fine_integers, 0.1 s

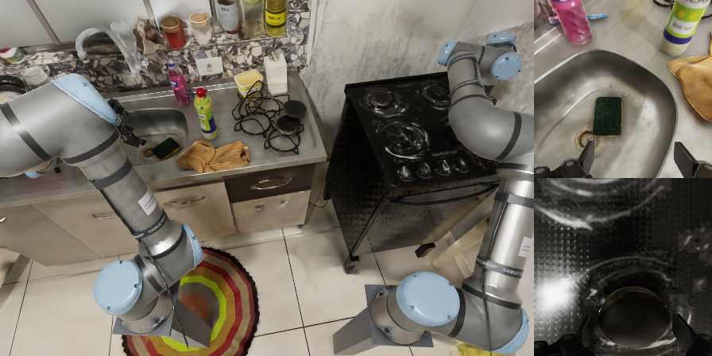R 685 -721 237, -29 -1 -96, 3 -100 0, 87. L 598 527 226, 40 -37 -84, -68 -73 0, 87. Camera -176 -10 1159, 54 3 -84, 4 -100 -2
68539,-72116,23735,30999,522,-4663,8710,59774,52700,22593,26324,-10417,7801,8747

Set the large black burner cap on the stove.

68532,-72117,25592,31007,540,-4653,5360,59785,52720,22587,26332,-10416,7814,8722
